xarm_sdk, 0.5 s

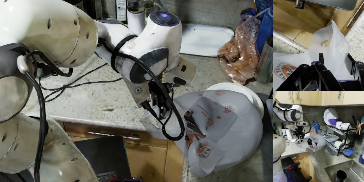R 194 -300 214, 1 -1 -100, 99 16 1, 43. Camera -432 -84 1045, 65 -15 -75, -23 -97 0
arm.set_servo_cartesian([193.6, -300.5, 214.3, 179.6, 0.8, 99.1])
arm.set_gripper_position(408)

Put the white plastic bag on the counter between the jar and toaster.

arm.set_servo_cartesian([262.2, -255.0, 222.5, 179.5, 0.8, 105.7])
arm.set_gripper_position(37)
